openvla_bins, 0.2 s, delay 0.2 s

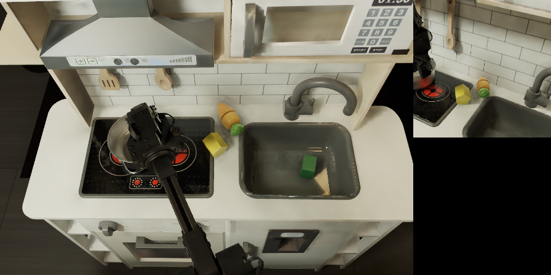R -83 22 733, 11 33 94, -96 -21 18, 28. Camera 727, -5 -50 -86

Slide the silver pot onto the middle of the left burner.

133 133 144 126 130 131 140
